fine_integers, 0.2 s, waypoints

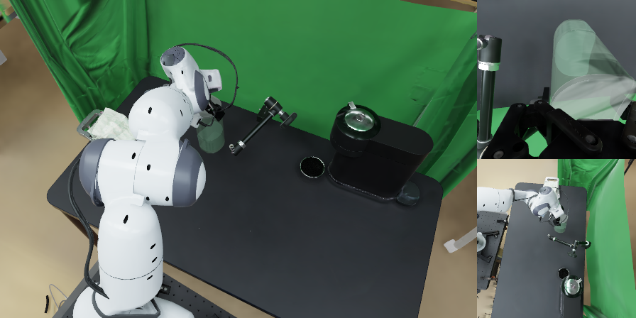R 659 243 202, 30 -8 -95, 15 99 -4, 77. Camera -11 -251 1203, 47 27 -84, 50 -87 0
65882,24338,20208,1998,28230,-922,7707

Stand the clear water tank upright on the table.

65777,25255,21905,1999,28221,-314,5018
